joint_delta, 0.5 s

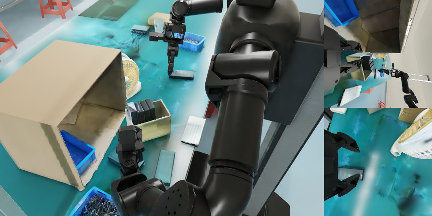R joints -45 -63 51 -95 -90 76 -20, 394 -363 80, 11 4 -99, 35 -94 0, 83. L joints 13 72 -34 -104 44 -28 -24, 351 171 173, 47 -85 -24, -88 -48 0, 30. Camera 7 705 872, 27 -67 -69, -93 -38 0

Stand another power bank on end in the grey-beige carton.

R415562555647611579616499 L500500500500500500500499
